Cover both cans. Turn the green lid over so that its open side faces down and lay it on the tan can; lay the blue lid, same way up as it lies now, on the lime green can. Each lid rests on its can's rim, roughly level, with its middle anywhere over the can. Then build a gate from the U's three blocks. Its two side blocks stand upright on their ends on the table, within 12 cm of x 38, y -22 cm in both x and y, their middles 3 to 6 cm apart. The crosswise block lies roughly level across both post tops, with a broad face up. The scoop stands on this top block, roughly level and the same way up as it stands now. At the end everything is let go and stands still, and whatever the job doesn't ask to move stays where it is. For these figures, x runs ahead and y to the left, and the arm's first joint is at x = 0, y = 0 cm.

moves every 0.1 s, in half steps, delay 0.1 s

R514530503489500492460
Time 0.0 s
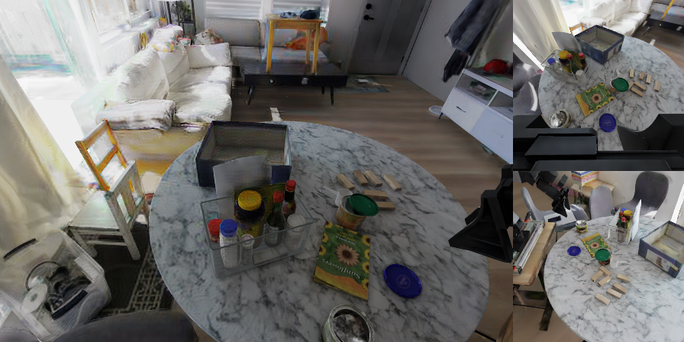C538 R589581317452563561579501562074

R527558507476502482460
R544602512460504469462
R560638516447506460483
R568654516440506456500
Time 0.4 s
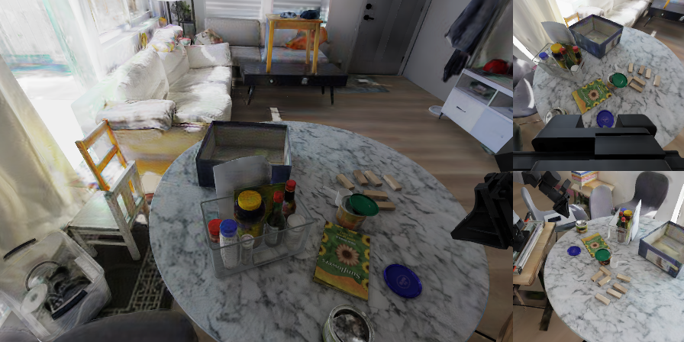C538 R592588320458571556580501559019

R570652517440506458500
R560636519447506465500
R551624522456506471500
R533606518466504478500
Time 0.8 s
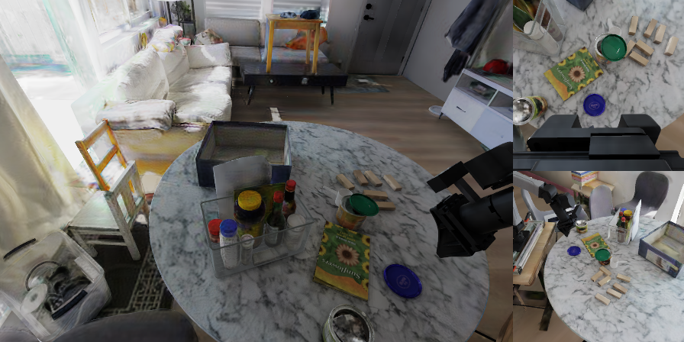C538 R601612326478591535584500554022

R520594517474502483500
R513574507483500489500
R509560503487500493500
R506538503493500496500
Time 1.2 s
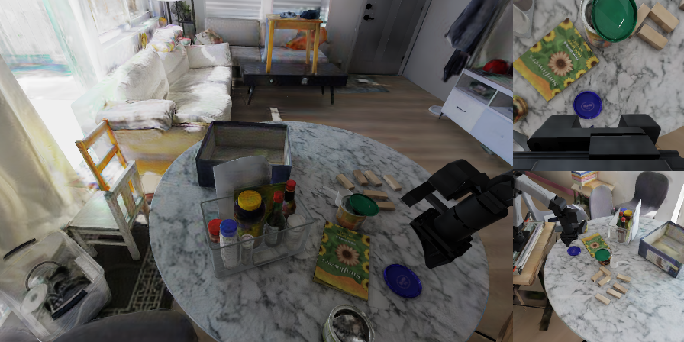C538 R603626329485596522585501552022

R508528500494500494500
R508522497494500494500
R510520496496500496500
R508520494494500497500
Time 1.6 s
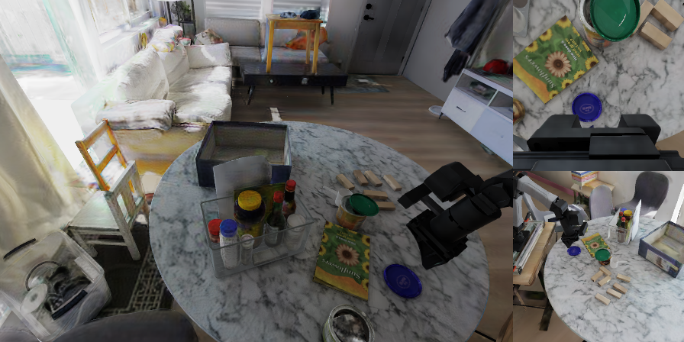C538 R603627329485596522585501552022

R508520494493500496500
R510518493493500496500
R510514493494500497500
R506506494
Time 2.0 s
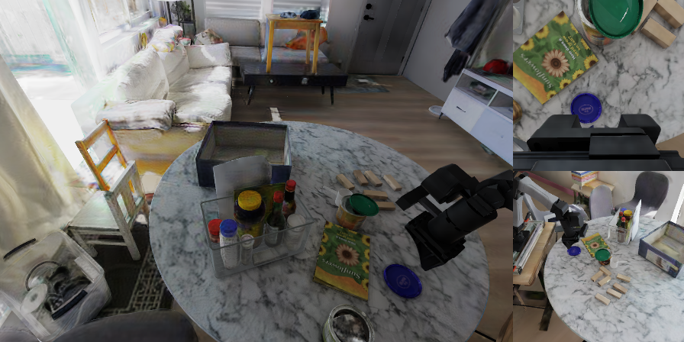C538 R603629330486597520585501552022

R504502493
R501502493
R501502493
R501500496
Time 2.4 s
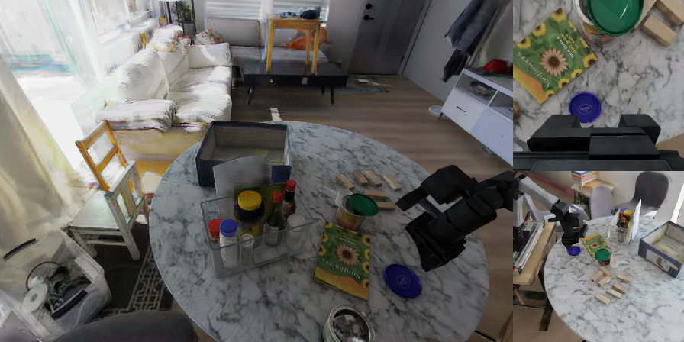C538 R604630329487597520585501552022

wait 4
R494518511
R488536527503500500500
R485550530
R483556534
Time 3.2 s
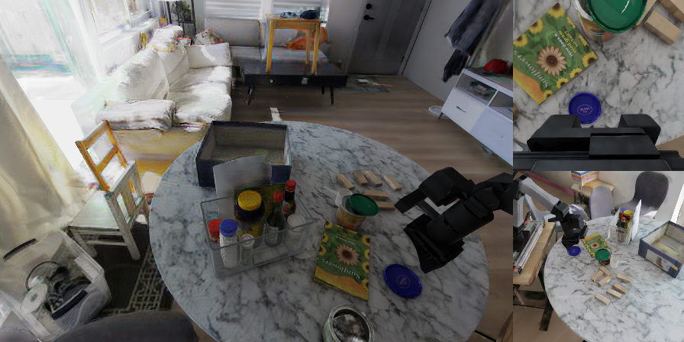C538 R604633330487597518585501552022

R485544530507500501500
R486534526507500501500
R490528519
R493526516
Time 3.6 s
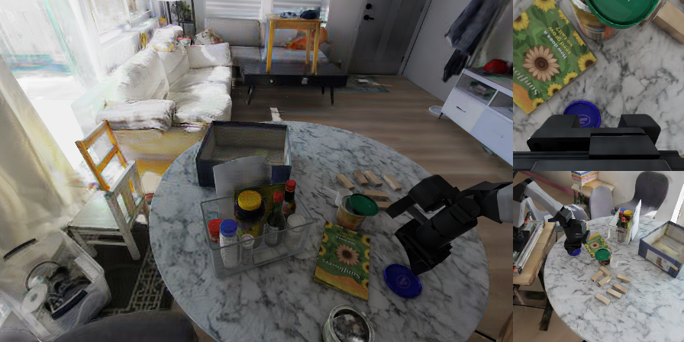C538 R603639332487597519585501552022

R496524510
R496522507
R496518507501500499500
R496514507
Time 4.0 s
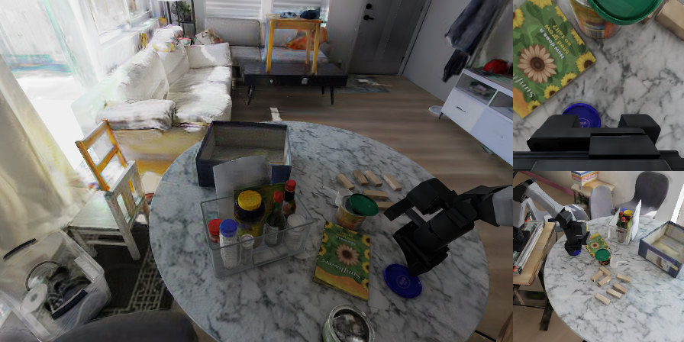C538 R603641332487597519585501552022

R497512509
R496508510
R496508510
R496508510
R496506510
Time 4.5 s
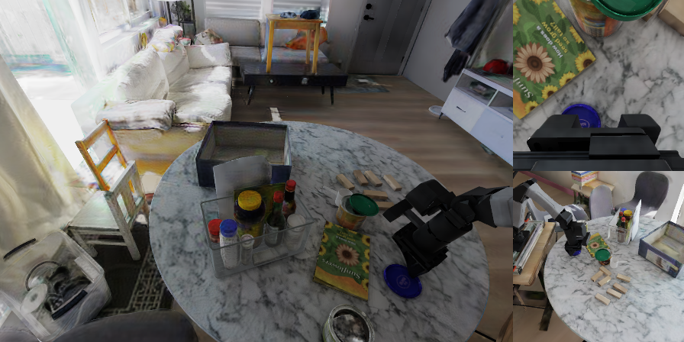C538 R603642332487597519585501552022

R497504509
R497504509
R497504509
R497502509
R499502507
R499504504
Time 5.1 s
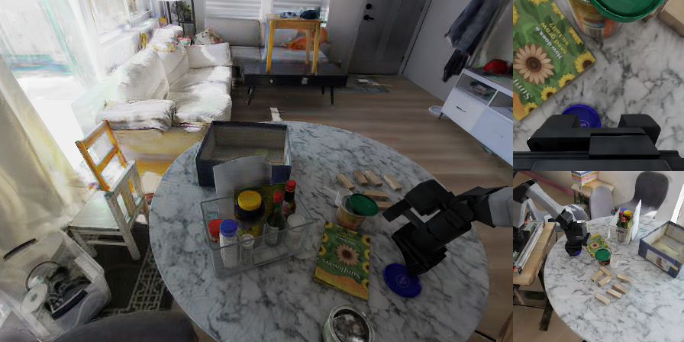C538 R603643333488597519585501552022

R500504503
hold
hold
hold
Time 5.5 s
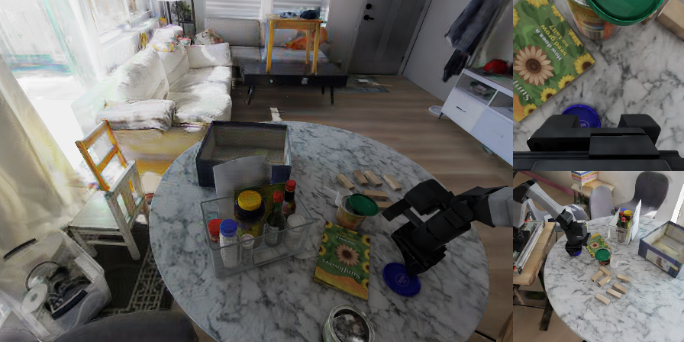C538 R602643333487597520585500552022

R500502500500500500495
R500502500500500500495
R501502499499500499490
R503502494497500500493
R503502491496500499495
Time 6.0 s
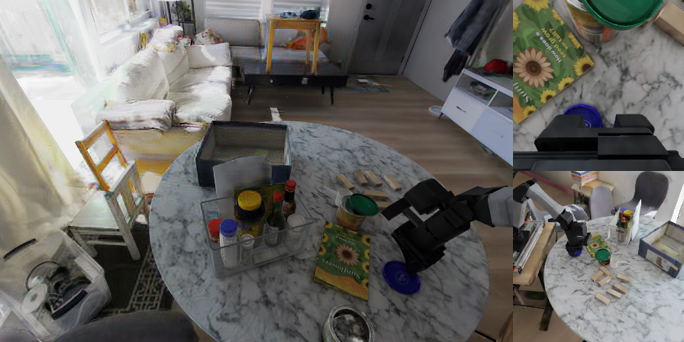C538 R602643334487597521585500552011

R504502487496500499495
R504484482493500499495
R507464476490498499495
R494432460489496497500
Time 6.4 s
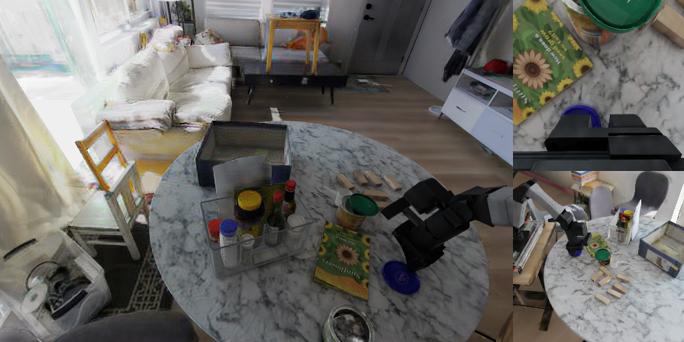C538 R603643335488597521585499552004

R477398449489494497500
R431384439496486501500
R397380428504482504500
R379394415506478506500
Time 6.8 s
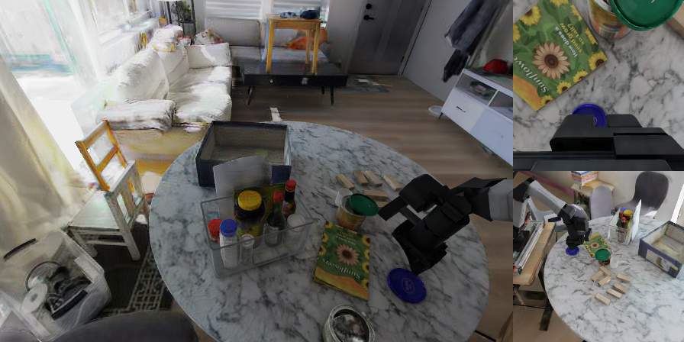C538 R599637329491598515583500555000

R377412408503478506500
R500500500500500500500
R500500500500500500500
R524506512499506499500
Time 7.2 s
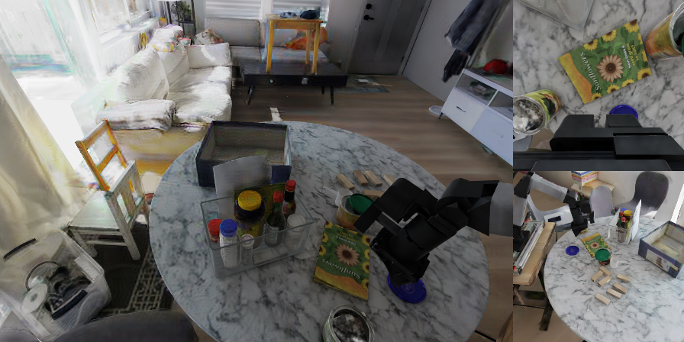C538 R581629318486598515574500567000

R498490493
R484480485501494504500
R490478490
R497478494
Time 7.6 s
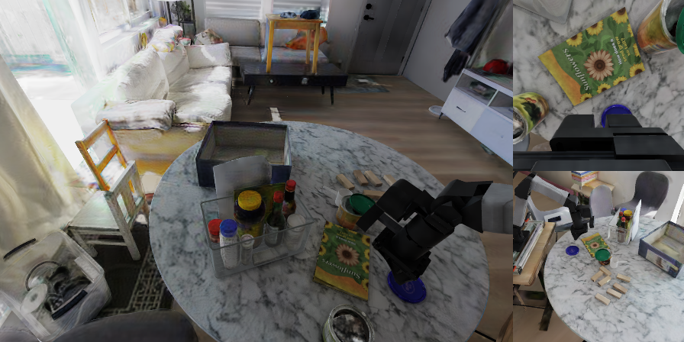C538 R583632320489598515576498566000

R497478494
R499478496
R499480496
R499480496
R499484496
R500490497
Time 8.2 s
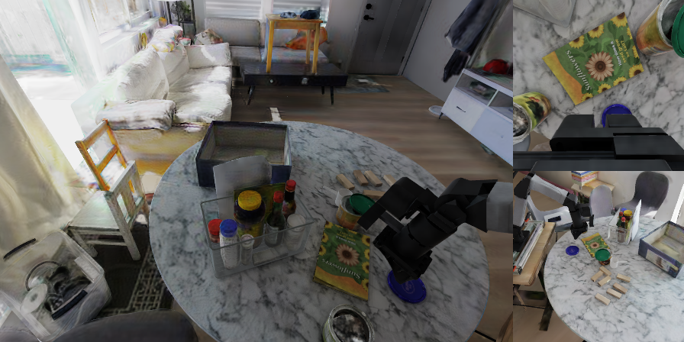C538 R583630320488598516575499566000

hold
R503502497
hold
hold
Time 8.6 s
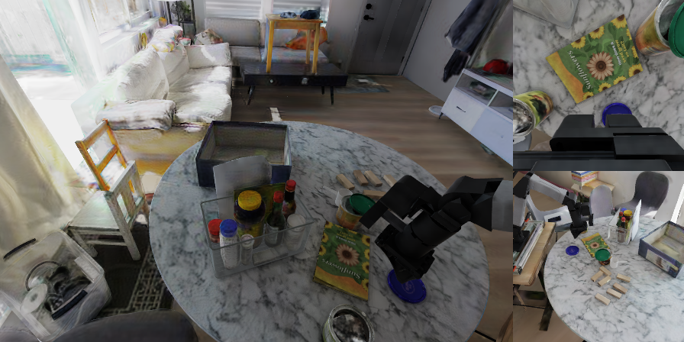C538 R583629319487598515575499566000

hold
R521480504500502500522
R542456505500506500522
R584450520503512503516
R621452537507520507500
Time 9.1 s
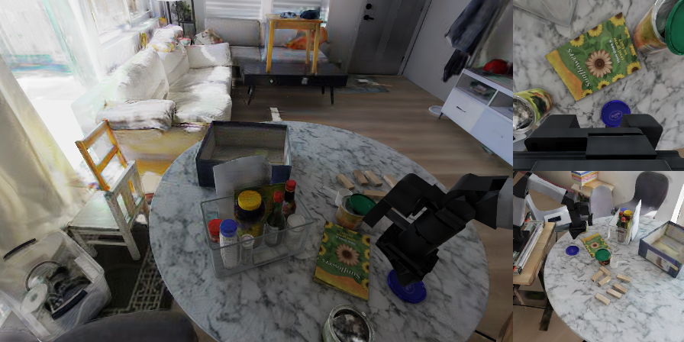C538 R584627319488598515576500566024

R622488541509522506500
R604522537507520504500
R551550522501508501500
R514560511497502500500
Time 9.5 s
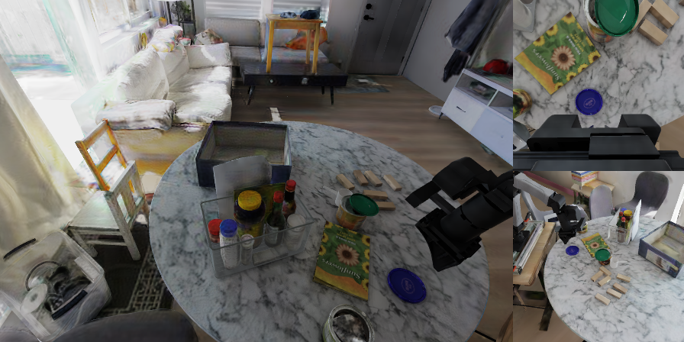C538 R606623325488597520585500552022

R496540510
R493532513
R496524507
R497522506
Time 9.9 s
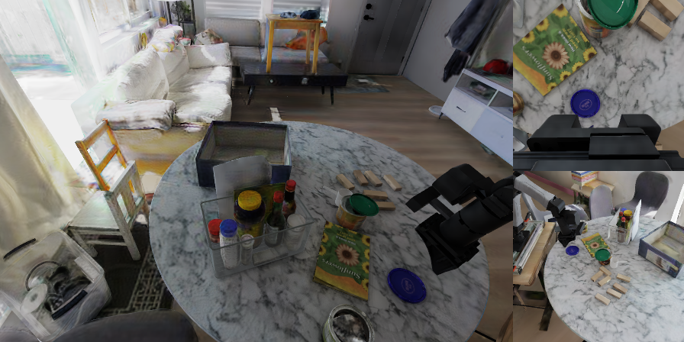C538 R606626326487597520585501552022

R499522504
R500522503
R500520500
R500512500
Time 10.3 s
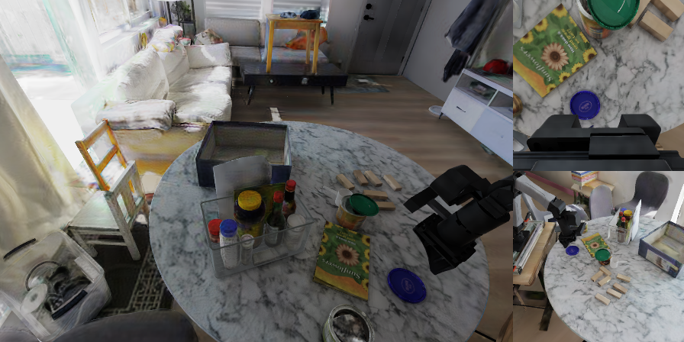C538 R606628326487597520585501552022

R500504500
hold
hold
hold
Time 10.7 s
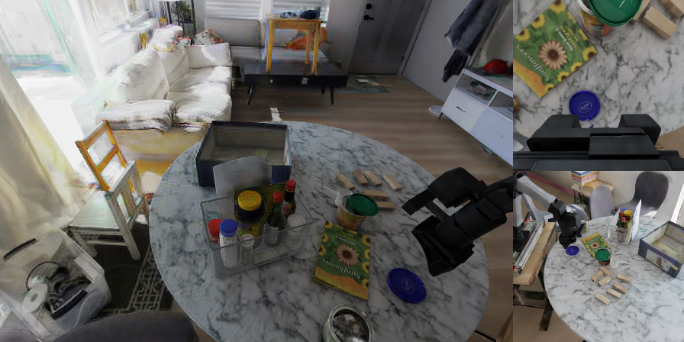C538 R606629326488597519585501552022

hold
R492520514503500500500
R485540527504500501500
R483552531
R483554529
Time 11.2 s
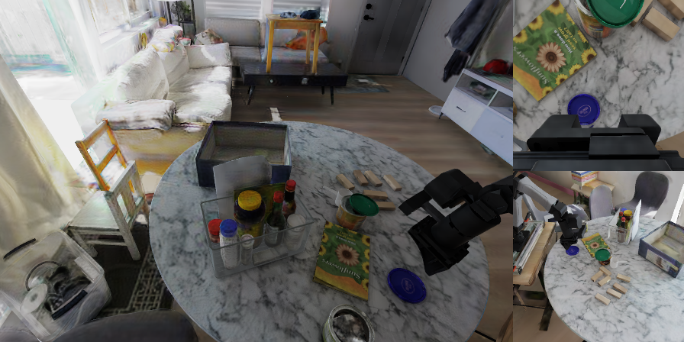C538 R605632328487597520585501552022

R486540520
R489532514
R492524509
R494520503500500500500
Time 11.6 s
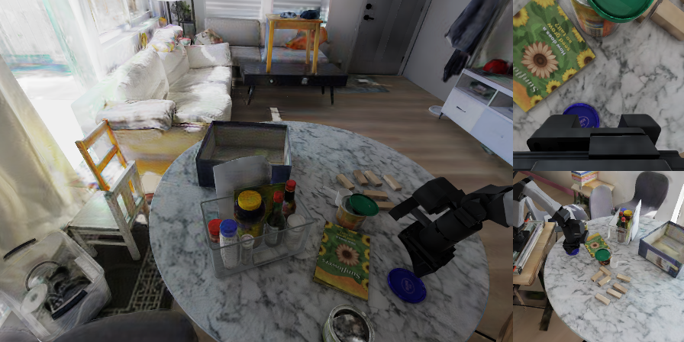C538 R604639331487597520585501552022

R496516501
R497514500
R499510499
R497508497
